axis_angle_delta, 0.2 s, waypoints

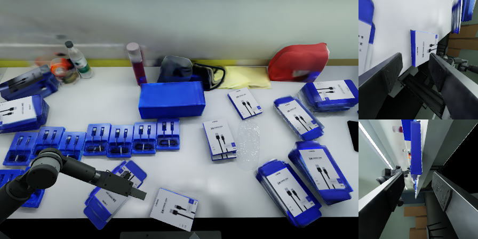R 208 -99 12, 73 68 -7, -4 -6 -100, 42. L 345 94 78, -23 -69 -68, -22 -65 73, 40. Camera 259 -46 800, 47 0 -89, -1 -100 0

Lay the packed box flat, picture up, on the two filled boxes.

right position: 0.2 0.1 -0.2; rotation: 0.73 -0.37 -0.57 2.7
left position: 0.1 0.2 0.3; gripper: 3.9
